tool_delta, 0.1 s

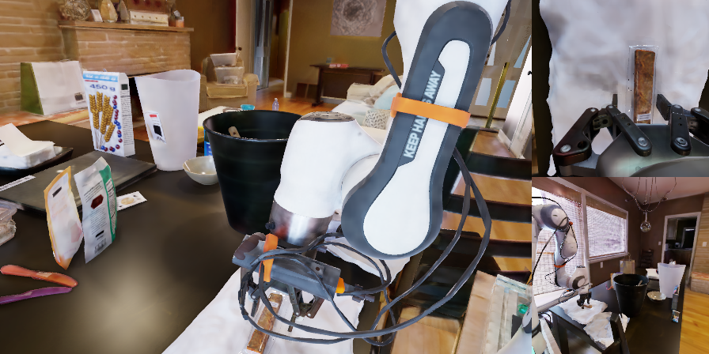R 31 434 401, -15 99 -5, -94 -13 32, 61. Camera 471, 2 41 91, 100 -4 0

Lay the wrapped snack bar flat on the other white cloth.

R499501496499499500499
